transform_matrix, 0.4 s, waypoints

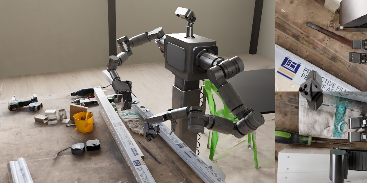R 363 -165 71, -10 -10 -99, -48 -87 14, 71, tips -59 -52 145, -79 -133 144, -55 -153 142, -6 -90 63. L 322 348 83, -34 17 -93, 80 -47 -38, 81, tips -59 68 138, -74 157 130, -55 187 129, -11 105 33. Camera 943 1678 861, -32 -88 -34, -94 34 0
right matrix: 0.872 -0.478 -0.104 0.363 -0.488 -0.867 -0.099 -0.165 -0.043 0.137 -0.990 0.071; gripper: 0.071; thumb: -0.059 -0.052 0.145; index: -0.079 -0.133 0.144; middle: -0.055 -0.153 0.142; ring: -0.006 -0.090 0.063
left matrix: 0.496 0.799 -0.341 0.322 0.868 -0.468 0.166 0.348 -0.027 -0.379 -0.925 0.083; gripper: 0.081; thumb: -0.059 0.068 0.138; index: -0.074 0.157 0.130; middle: -0.055 0.187 0.129; ring: -0.011 0.105 0.033

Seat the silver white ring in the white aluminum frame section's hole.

right matrix: 0.884 -0.462 -0.076 0.365 -0.467 -0.881 -0.079 -0.155 -0.030 0.105 -0.994 0.067; gripper: 0.069
left matrix: 0.405 0.849 -0.339 0.310 0.914 -0.382 0.135 0.365 -0.015 -0.365 -0.931 0.085; gripper: 0.084
